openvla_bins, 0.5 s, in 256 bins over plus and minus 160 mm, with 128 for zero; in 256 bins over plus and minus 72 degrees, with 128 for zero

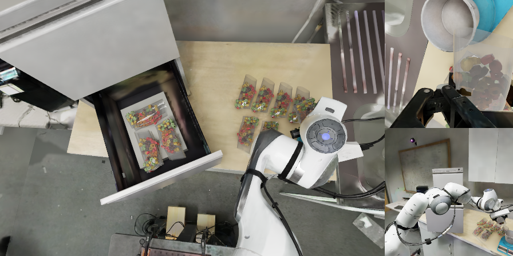R 417 -7 734, 43 -7 90, -84 33 43, 60. Camera 952, -11 -24 -96

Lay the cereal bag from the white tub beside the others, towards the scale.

118 135 157 140 113 159 175
